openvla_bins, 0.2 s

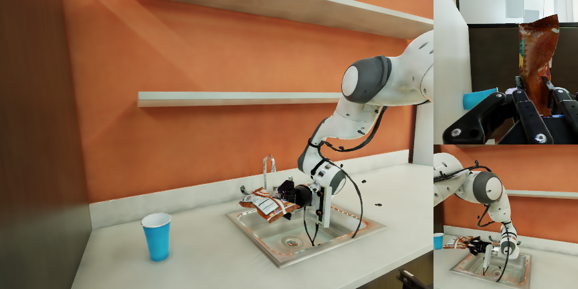R 179 187 668, -80 -1 -60, 6 -100 -6, 21. Camera 421, -5 -99 -13

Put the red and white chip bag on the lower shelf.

135 96 135 129 157 131 65
